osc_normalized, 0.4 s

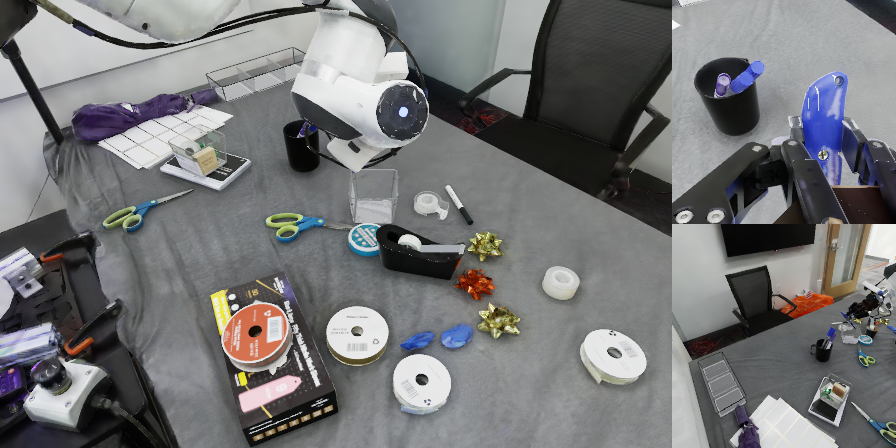R 729 -90 187, 37 77 -51, 88 -47 -7, 32. Camera 264 -724 629, 40 63 -67, 82 -57 -6

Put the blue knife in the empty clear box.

[-0.007, -0.019, -0.054, 0.000, -0.005, -0.005, 0.99]
